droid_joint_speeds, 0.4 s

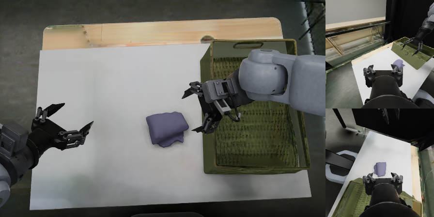R joints 34 45 -95 104 39 -16 -35, 410 -65 152, 4 46 -89, 96 24 16, 88. L joints 8 3 61 -131 -71 11 -11, 397 208 233, 63 -43 -64, -57 -82 0, 86. Camera 117 15 1088, 32 -1 -95, -4 -100 0

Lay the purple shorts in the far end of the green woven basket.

[-0.01, 0.05, 0.00, -0.02, -0.02, 0.01, -0.01, 0.01, 0.00, 0.04, 0.00, 0.02, 0.03, -0.01, 0.08, 0.04]
